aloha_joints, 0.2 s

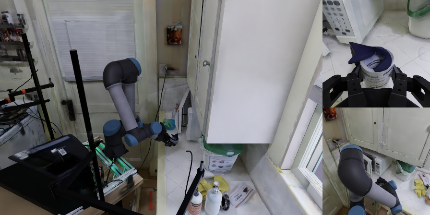R joints -271 -85 140 3 43 136, 311 -268 80, 73 -37 -58, -50 -86 -8, 49. Camera -518 -1015 969, 61 63 -48, 72 -69 0
[-4.725, -1.483, 2.445, 0.059, 0.750, 2.367, 0.57]

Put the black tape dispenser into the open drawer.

[-4.632, -1.608, 2.456, 0.353, 0.950, 2.349, 0.10]
